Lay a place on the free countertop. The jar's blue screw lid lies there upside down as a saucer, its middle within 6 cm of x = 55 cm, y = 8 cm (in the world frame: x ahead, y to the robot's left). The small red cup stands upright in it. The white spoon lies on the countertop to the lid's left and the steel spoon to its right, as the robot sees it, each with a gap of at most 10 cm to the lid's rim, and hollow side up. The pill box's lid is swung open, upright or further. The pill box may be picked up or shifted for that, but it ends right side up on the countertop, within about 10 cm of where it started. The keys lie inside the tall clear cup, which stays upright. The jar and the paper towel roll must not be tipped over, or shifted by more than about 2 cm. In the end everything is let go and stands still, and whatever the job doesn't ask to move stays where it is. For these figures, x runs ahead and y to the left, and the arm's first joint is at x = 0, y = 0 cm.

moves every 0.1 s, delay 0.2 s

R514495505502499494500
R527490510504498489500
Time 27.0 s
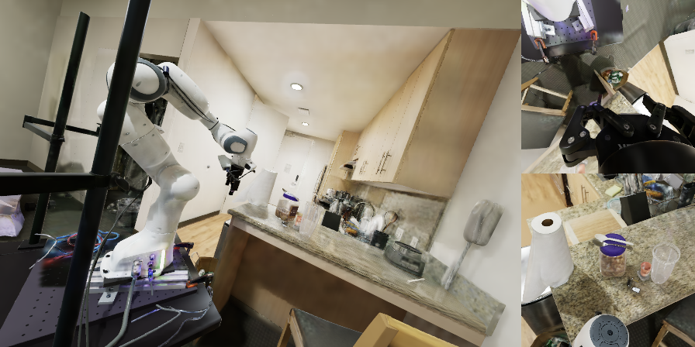C504 R469555481489596528452471583086e397474374

R521493508502499492500
R520495507501499493500
R528491510503498489500
R527491510503499489500
R525493509502499490500
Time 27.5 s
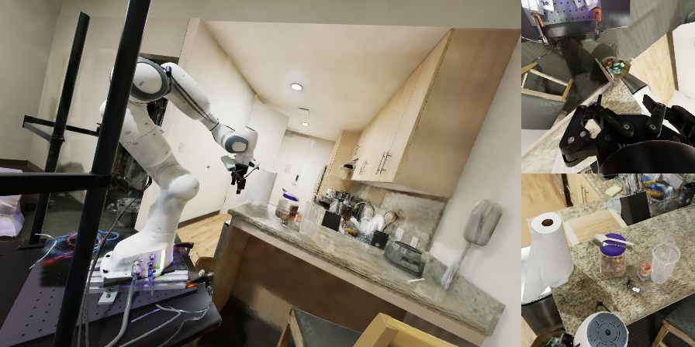C504 R480552485503595532446474580086e398472376

R530490511502498488500
R528490510502498489500
R527492510501499489500
R529490511502499487500
R526491510502499489500
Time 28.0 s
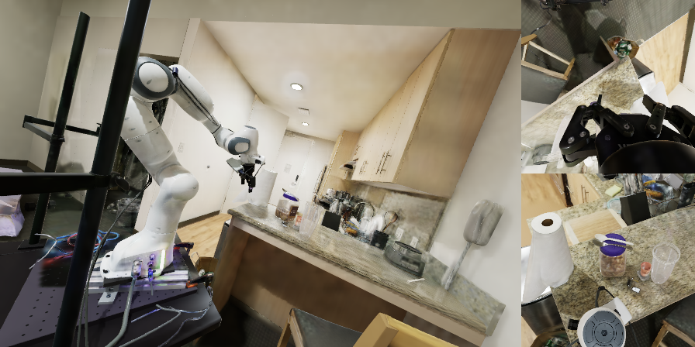C504 R494547490520591537439482577086e399470381

R525493509501499491500
R524491509501499490500
R523492508501499491500
R516496506501499493500
R514495505500500494500
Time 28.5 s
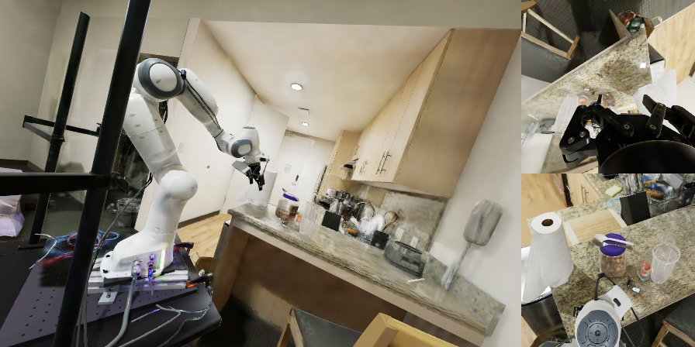C504 R507542495536584541435492575086e402467387

R512496504500500495500
R510497504500500496500
R509497503500500497500
R508497503500500497500
R507497503500500497500
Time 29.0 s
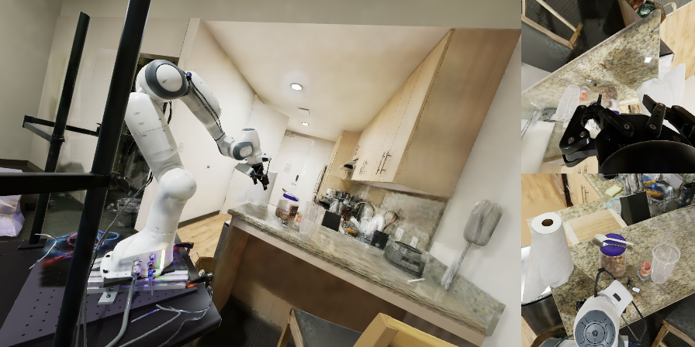C504 R513540497543580542434497575086e404465391

R507498503500500497500
R507498502
R504499502
R502499501
hold
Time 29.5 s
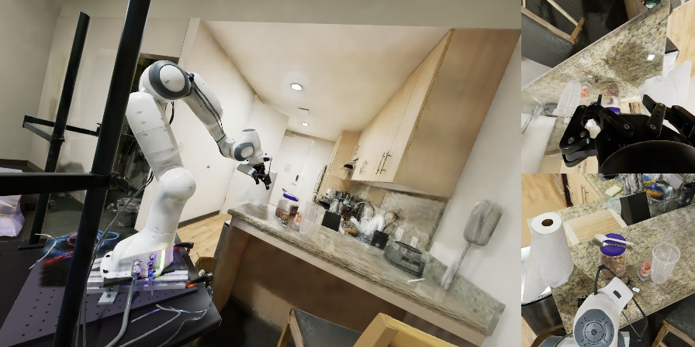C504 R516539498546578542433500575086e405464393

hold
R512506503500501500494
R524512505499502500494
R533517508499503501485
R533517508499503501489
R531515508499503501492
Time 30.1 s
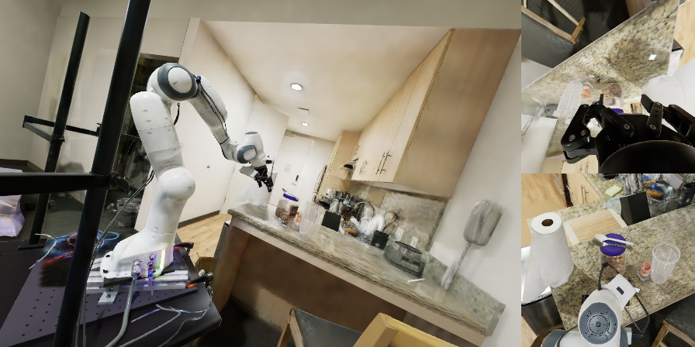C504 R522542499547579540435500576079e410463397

R521510505
R522511506500502501491
R524514506500502501491
R533519507499503502490
R525514507
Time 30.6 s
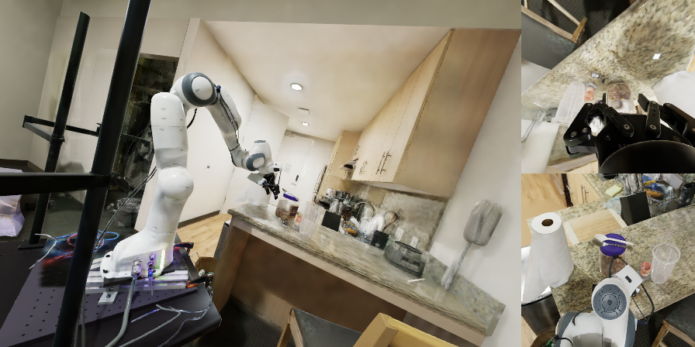C504 R535549502547580537438499579066e423460408

R522511506499503501491
R522515505499504501491
R531522506498504502493
R525516507
R520513506499503501500
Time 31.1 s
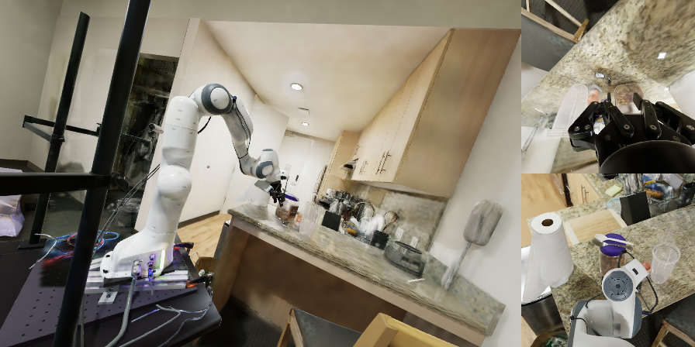C504 R549559505546582533443499582051e437461417

R516514504499505502500
R520518504498505502500
R518514505499503501500
R512509503499503501500
R506504501
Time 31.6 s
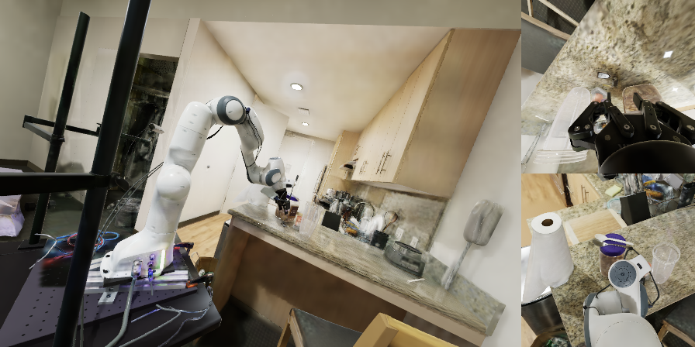C504 R559567507545584528449499586051e450464423

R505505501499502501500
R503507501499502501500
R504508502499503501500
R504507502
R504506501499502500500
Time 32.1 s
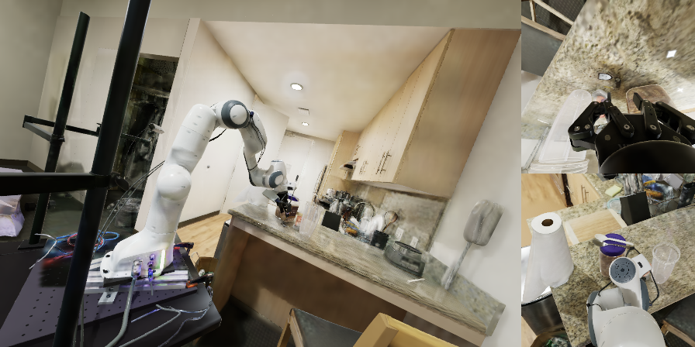C504 R562571508545586525452499588051e454466426

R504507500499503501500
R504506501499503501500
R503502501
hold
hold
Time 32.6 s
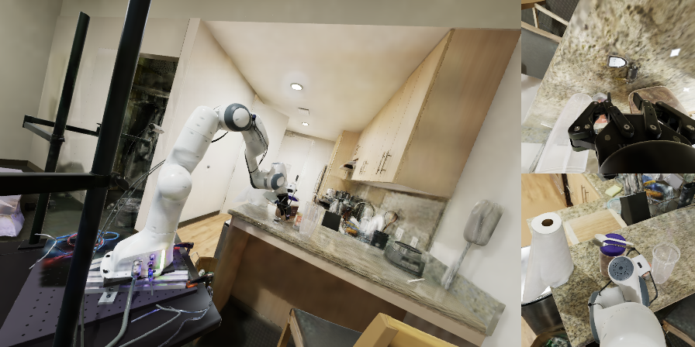C504 R563574508545587522456500590051e457467427

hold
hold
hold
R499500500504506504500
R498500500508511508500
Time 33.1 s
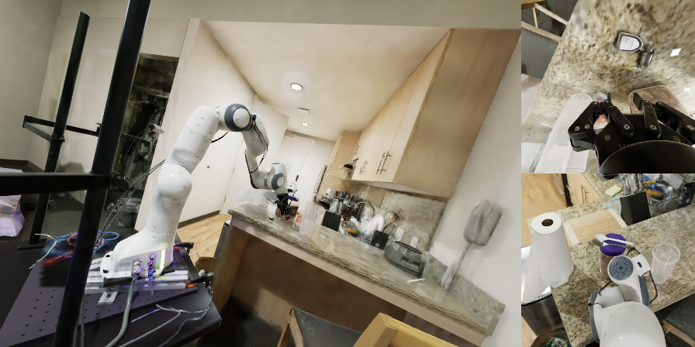C504 R564574508545587522456500590051e457468427

R496498500510512510500
R495497499510513510500
R494497497510513510500
R493498497509513510500
R492498497509513510500
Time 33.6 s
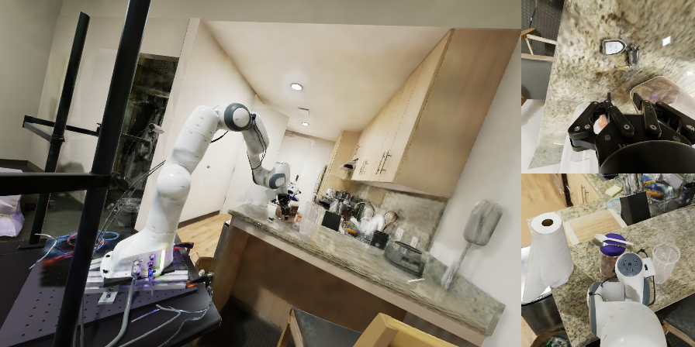C504 R562574508537589526478481596051e456467427

R491497497509514511500
R490496496508513511500
R489496495507513511500
R489496496507514511500
R489497496507514511500
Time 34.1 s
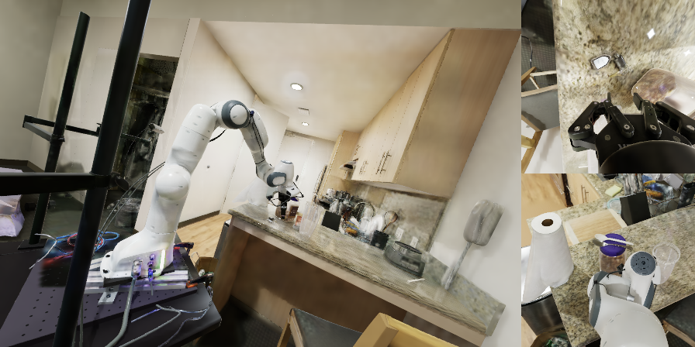C504 R558572506527591532508465593051e454466425

R489497495507514511500
R488497495507513512500
R488497495506513512500
R489497495506514512500
R490498495505514512500
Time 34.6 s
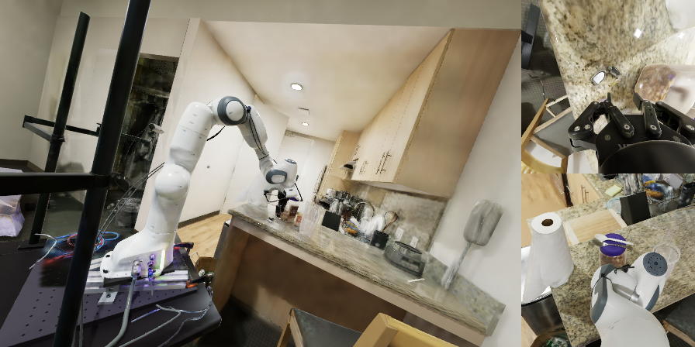C504 R553571503517591537540460582051e451464422

R489499494505514512500
R490499494504514512500
R490500495504513512500
R491501496504513513500
R492502496504514513500
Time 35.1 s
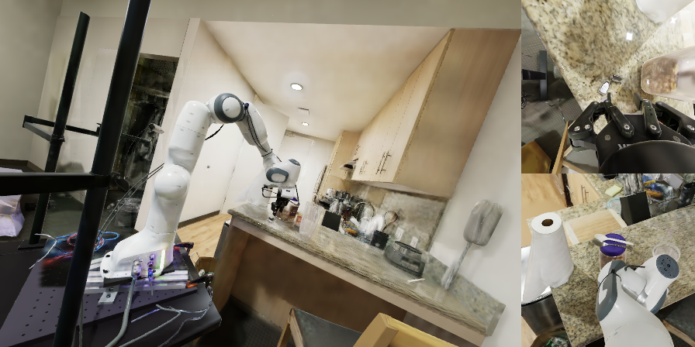C504 R547570500506591541568466565051e449463421

R493503497503514513500
R493504498502513513500
R495505498502512512500
R498506499502512512500
R499505500502508508500
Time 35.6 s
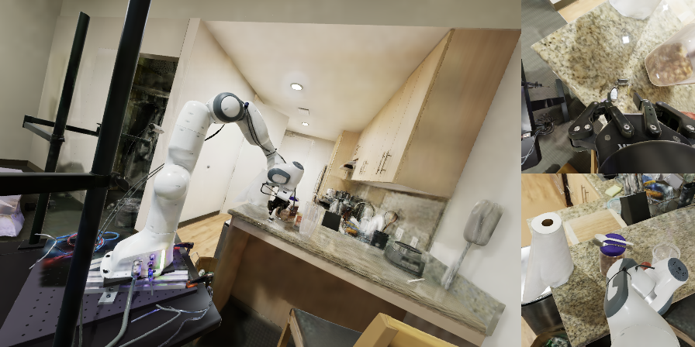C504 R543571498496589545589483543051e449463420

R500505501501507507500
R500505501501509509500
R500507500501509509500
R502504500501504505500
hold
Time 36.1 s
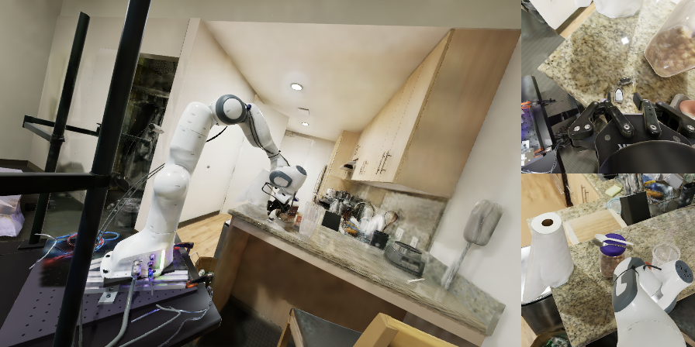C504 R542574498489587548596498527051e452464420

R500499502
hold
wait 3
R499509504500498500500
R498515507500497500500
R499516507500497500500
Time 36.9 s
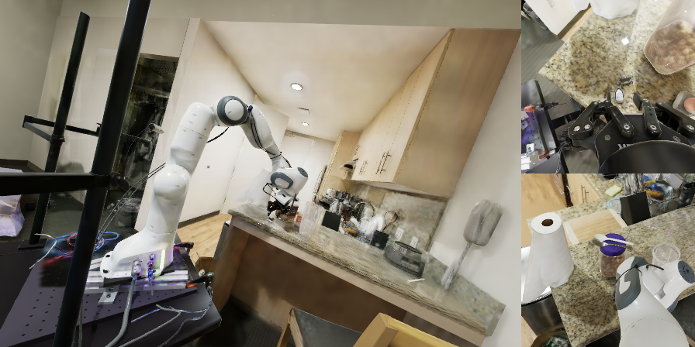C504 R542575498487587548597500525051e454465421

R500512505
R500508502
R500508501500499500500
R500508501
R500507501
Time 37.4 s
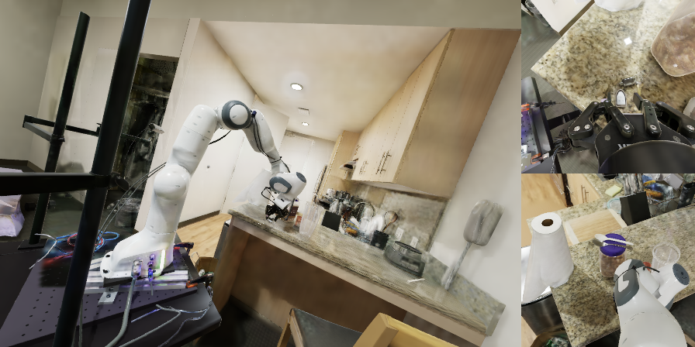C504 R541582500485587547596501529051e457467423

R500505501
R500505501
R500500500
hold
hold
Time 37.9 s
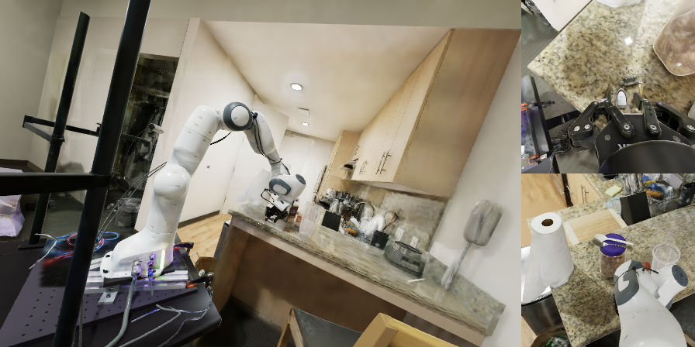C504 R541584500485587547596501529051e459467423

hold
R499499499500501500488
R499498499500501500488
R499498499500501500460
R499499500500500500461
R500500500500500500462
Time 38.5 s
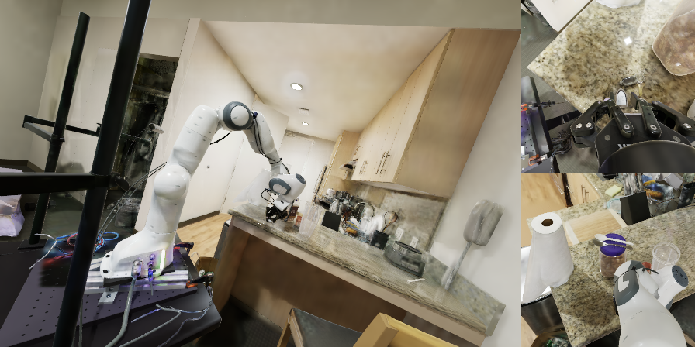C504 R541584500485587548596501529039e458467423

R499500500500500500471
R499500500500500500475
R499500500500500500475
R499500500500500500475
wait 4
R500491498500498500490
R500482497500496500490
R501478483500492500490
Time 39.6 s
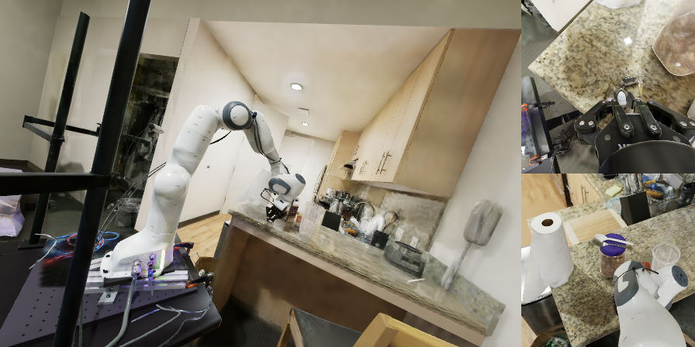C504 R541583500485587548596500529025e458467423

R502481471499489500490
R502487466499490500490
R502494469500490500490
R500503469500489500490
R502508464500489501490
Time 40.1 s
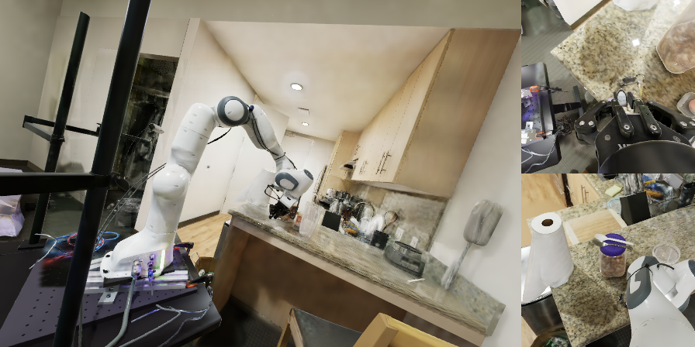C504 R541575489479587544590500543025e456466419

R503513474500490501490
R502516486500491500490
R501516496500495500490
R502511499
R502502500
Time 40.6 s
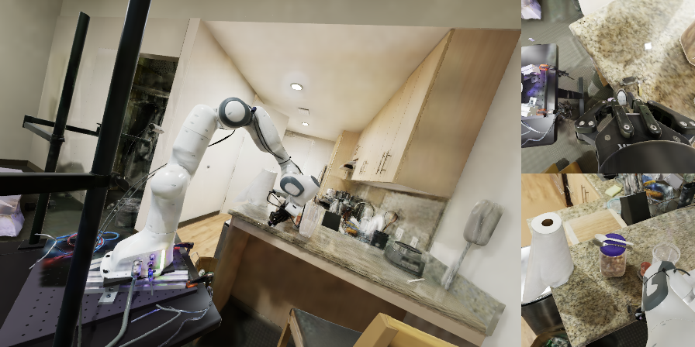C504 R541582477471587540581501558025e459467418

R502500500
R502500500500500500514
R502500500500500500514
R502500500500500500514
R501500500500500500507
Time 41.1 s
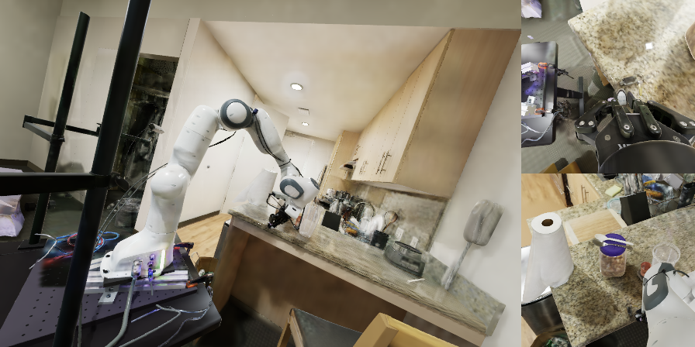C504 R541583477470587540581501558029e461467418

hold
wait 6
R500492499
R501485498
R501479497
R501479496
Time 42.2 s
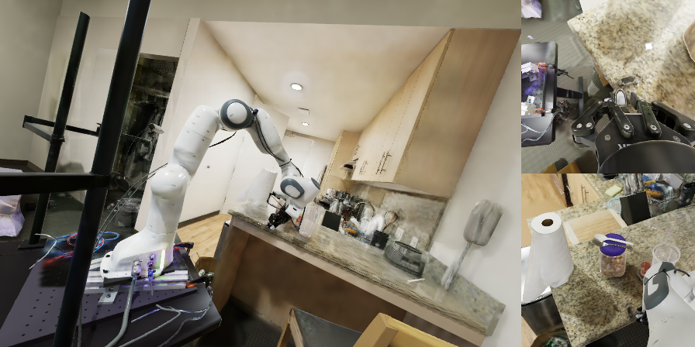C504 R542582477470587540581500558039e461467418

R500489497
R500497498
R499502500
hold
hold
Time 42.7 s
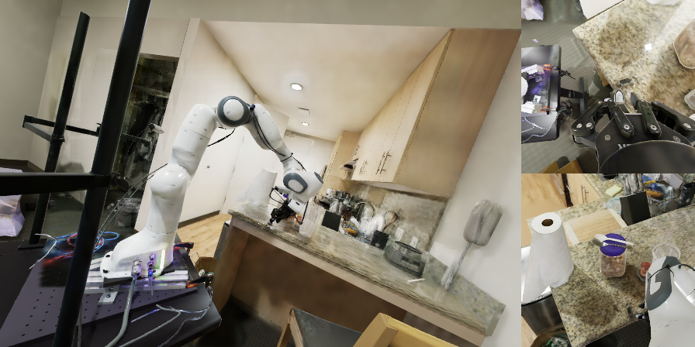C504 R542576476470586540581501558039e458466417

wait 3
R499501494507497496500
R498501489514495493500
R497501485519496491500
R497501487518495491500
R497503492517495490500
R498504492517496489500
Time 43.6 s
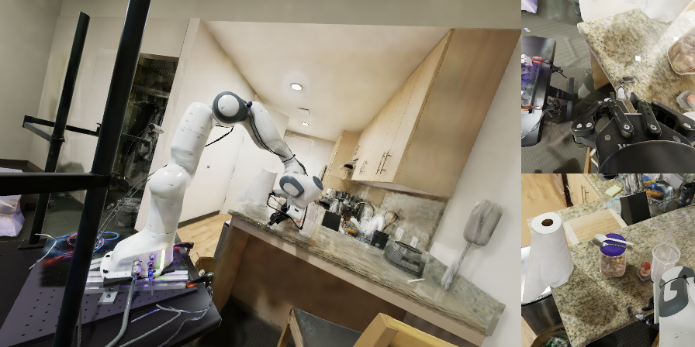C504 R542576471475580555576481562039e455465414

R498504491517497488494
R498504491516497488494
R498505494516497488493
R499505495516497488500
R499506495516498487500
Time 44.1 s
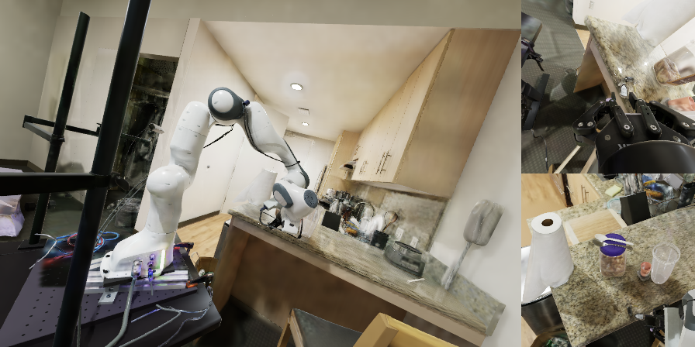C504 R541579466485565575564449557033e455464411

R500506495515498487500
R500506497515499486496
R501506498515500486500
R501505499515501485494
R500504499514501485500
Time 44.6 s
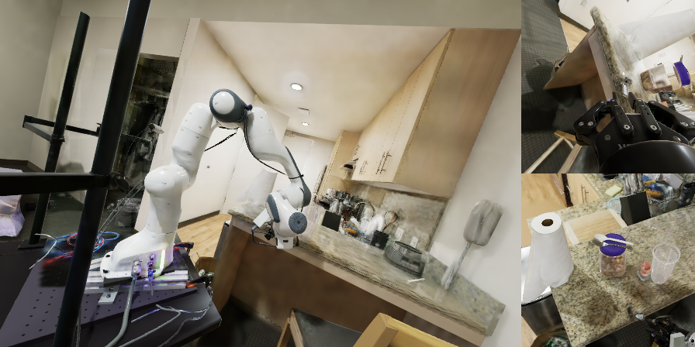C504 R540582464495545589546422542028e460466409

R501504501513501485500
R502504503513502485500
R503503504513503485500
R502502504513504484500
R502501506513504484500
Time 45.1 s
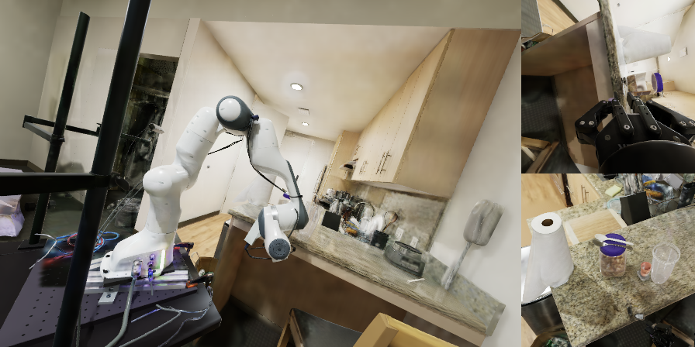C504 R540584464506522597523405520023e469471406

R503500508513505485500
R504500512508504490500
R505499514504502496500
R505497516
R505499515
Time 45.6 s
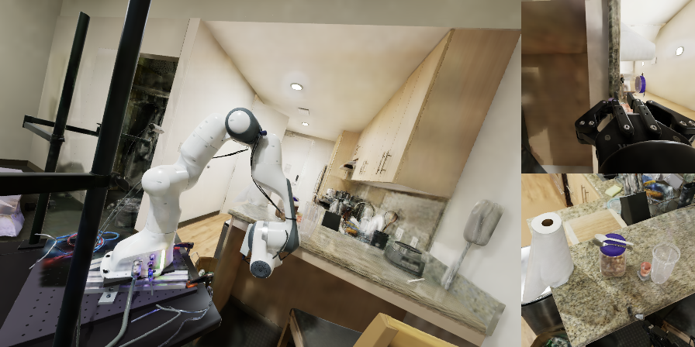C504 R541585468515501599501400501023e478477405

R503500508500501499477
R503500503500501499477
R502499499500501500480
R502499499500500500489
hold
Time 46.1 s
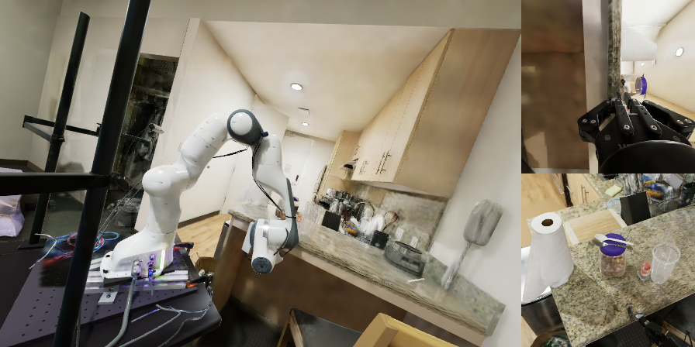C504 R542585473515500599500400500008e478477406

hold
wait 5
R500486500
R500471500
R499472501
R497486501
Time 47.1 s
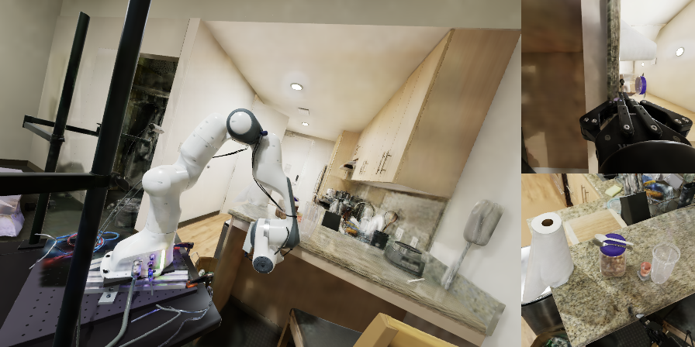C504 R542582473515501599500400501003e477476406

R498500502
R500497502
R501492501
R500493501
R499496501
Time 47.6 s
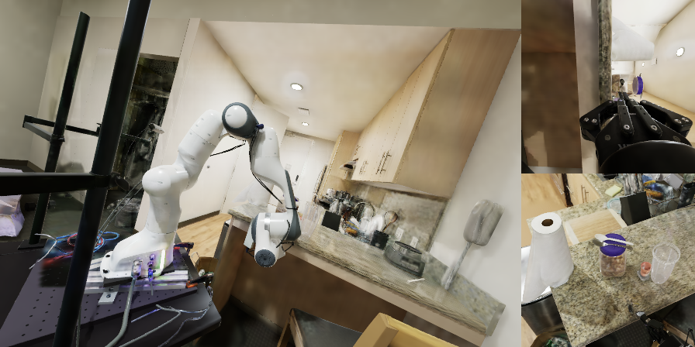C504 R542578473515502599501400502003e473473407

R500498500
hold
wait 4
R501487501496502500497
R502474501491504500497
R504455502485505501497
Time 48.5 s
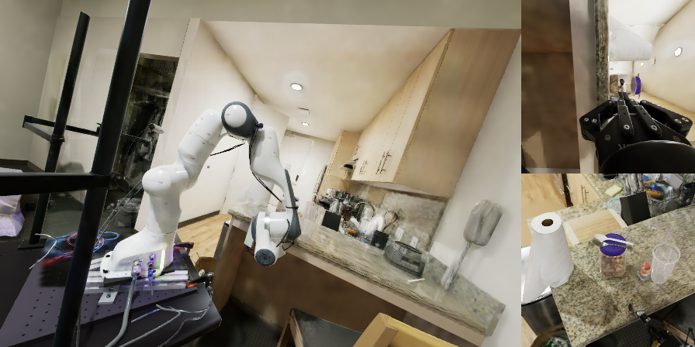C504 R542577473515501599500400501003e469472407

R505447503483506502497
R510446504482506502497
R512448505482505501497
R517449505482505501497
R519449505482505502497
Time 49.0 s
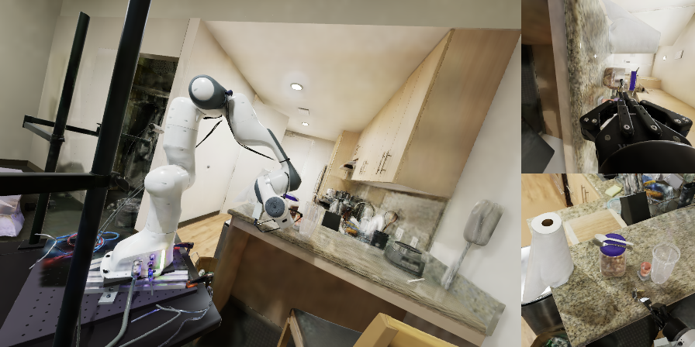C504 R546552474525527593502404527003e437460409

R522451506481505502497
R525453506481506502497
R529460507480506502497
R530466507480506502497
R533475507480506503497
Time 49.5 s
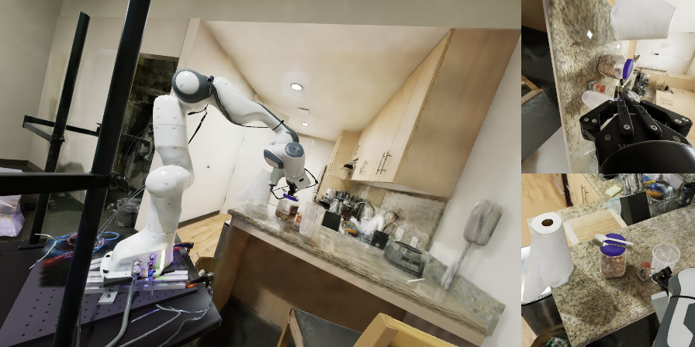C504 R556525477533555577508418556003e422460411

R535482507480506503497
R536490508479505502497
R533494508481505502497
R521498505488504502497
R518500503490503501497
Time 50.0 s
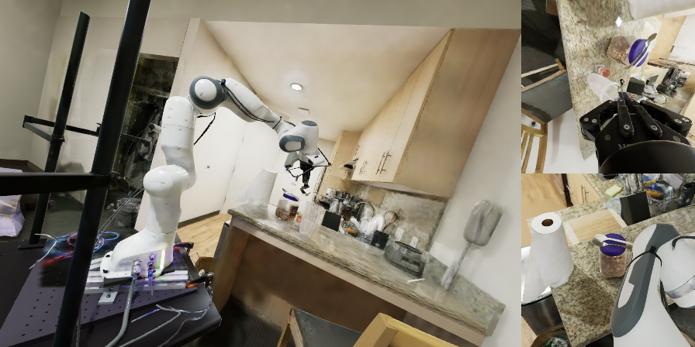C504 R572515482537579549516443580003e433460415

R517501502489502501497
R519501505489503501497
R517501504492503501497
R512501501493502500497
R509501502494501501497
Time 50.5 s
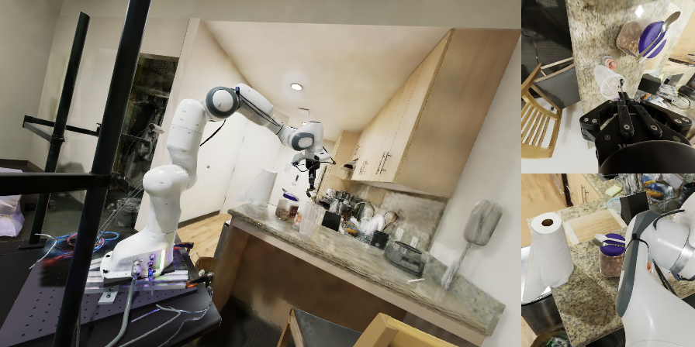C504 R580515484537588531522459589003e446462416

R509501502495501501497
R510501502495501500497
R509501502495502500497
R508501503495502501497
R508500501497501500497
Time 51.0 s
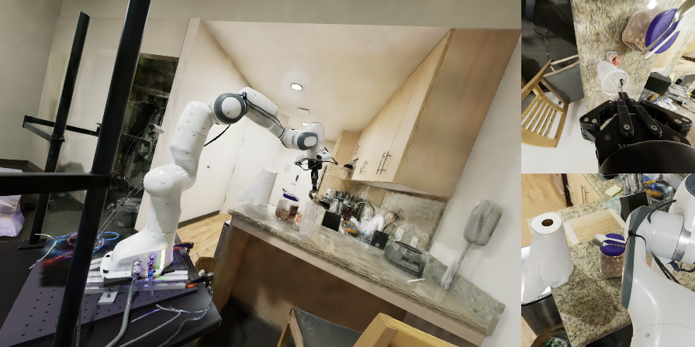C504 R584516485536591522524468592003e453464417

R505500501
R502500499
hold
hold
hold
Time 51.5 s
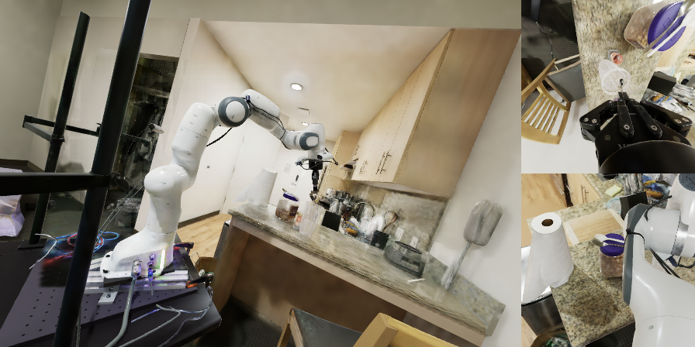C504 R586517485536591518526472592003e456465418

hold
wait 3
R504512503498500505497
R507524505496500509497
R512532506494500511497
R512532505494500511497
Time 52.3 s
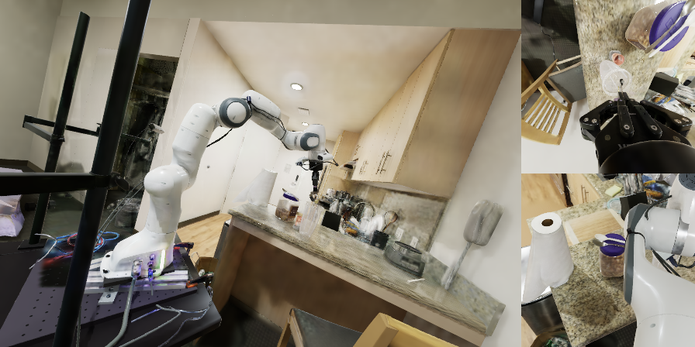C504 R586520486533593516527474593003e459467419

R506521503496500509497
R507521504496500508497
R507526502495500510497
R506525505495500509497
R509521504496500507497
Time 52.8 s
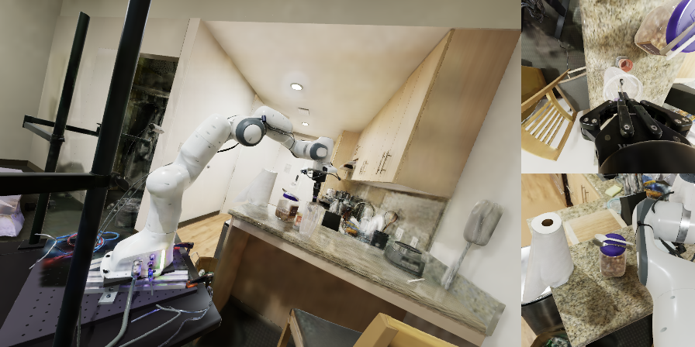C504 R591535487516598508530488595003e475477423

R504515502497500506497
R502513502497500505497
R505514502498500504497
R503511501498500504497
R502509502498499503497
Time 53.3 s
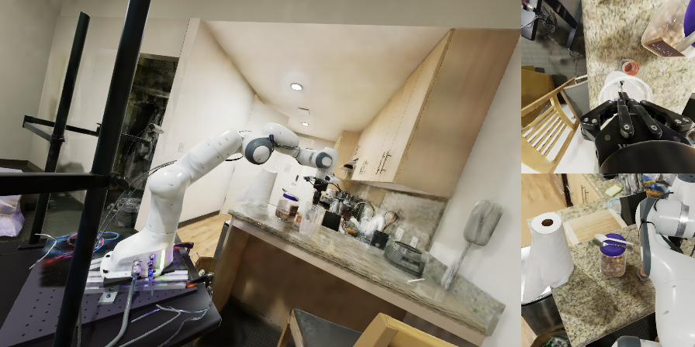C504 R594546489504600502531497595003e487489429

R502508502498499502497
R500506502
R499505500
R499507500
R499508500
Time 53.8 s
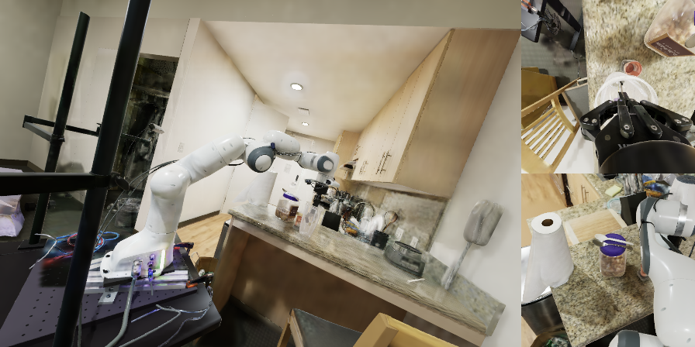C504 R594550489500600499531501595003e491495432

R499506500
R499502500500500500514
R499500501500500500512
R499499501500500500512
R499500501500500501508
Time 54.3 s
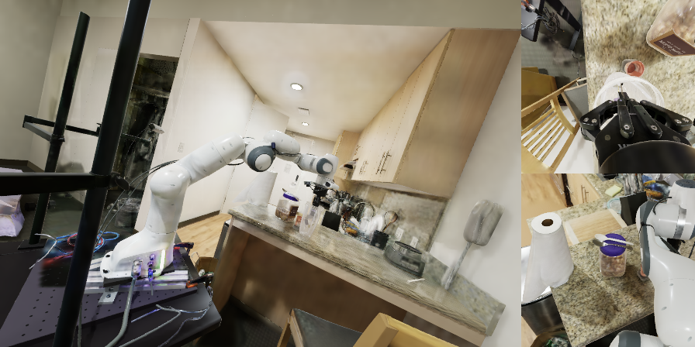C504 R595553489500600499531501595005e491495432

R498504500
R498504501
R499504501
R499504501
R499504501
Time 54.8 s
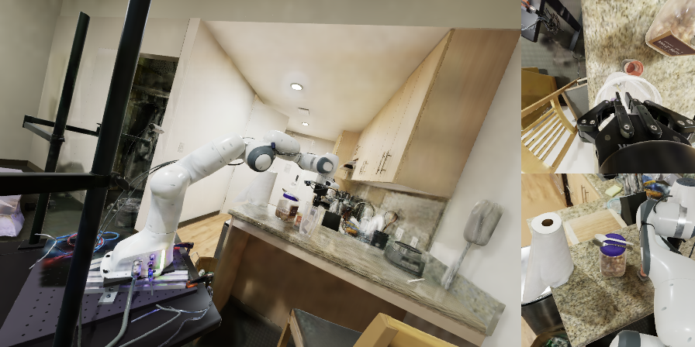C504 R595552489500600499532501595015e490495432

R499504501
R499504501
R499504501
R499504501
R499504501
R499504501
R499504501
R499504501
R499504501
R499504501
R499504501
R499504501
R499504501
R499504501
R499504501
R498492500501499499500
R497479500501499498500
R496474500503492499500
R494478500503485501500
R495486501504482502500
R494485503504482501500
R490481504504482501500
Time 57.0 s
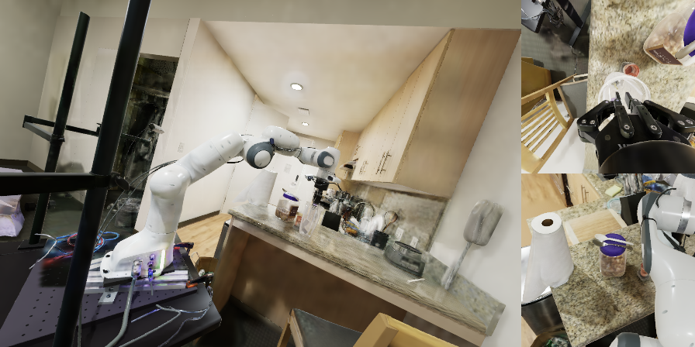C504 R593544489501600503517497599015e489492431

R488481504504481501500
R487482504504481501500
R487482505504482501500
R485483507505482500500
R484483508505481500500
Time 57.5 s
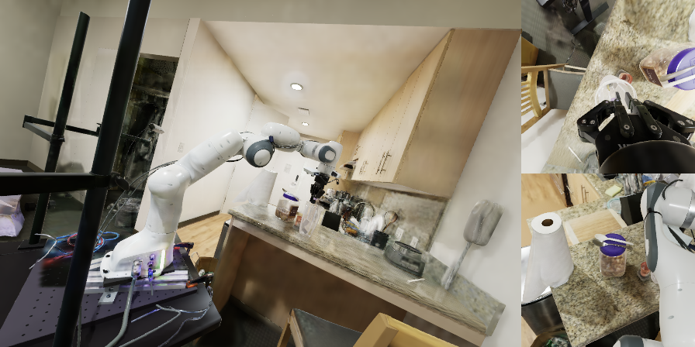C504 R588535492497599510483490598015e488490429

R483485507505482500500
R484486509505482500500
R484488511505482499500
R484488512505482499500
R485490514505482498500
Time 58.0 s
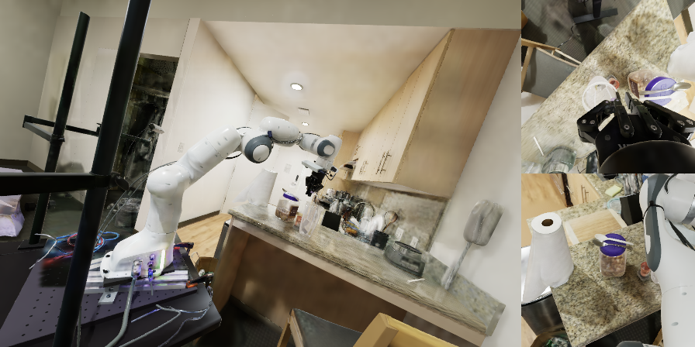C504 R581527496493598517451481585015e485486427

R487492515505482498500
R488495517505482498500
R489496518506482498500
R492499520506482498500
R493501520506482498500
